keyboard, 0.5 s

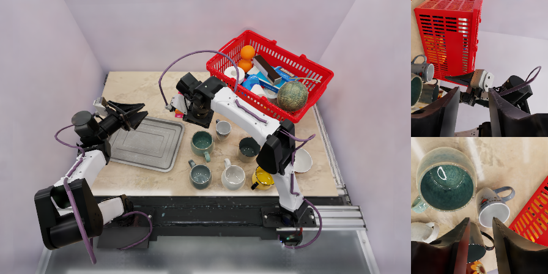R 2 686 441, -14 96 26, 28 -21 94, 30. L -226 602 442, 61 7 79, -5 -99 13, 36. Camera 855, 0 88 48, 100 0 0

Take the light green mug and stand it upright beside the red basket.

esc
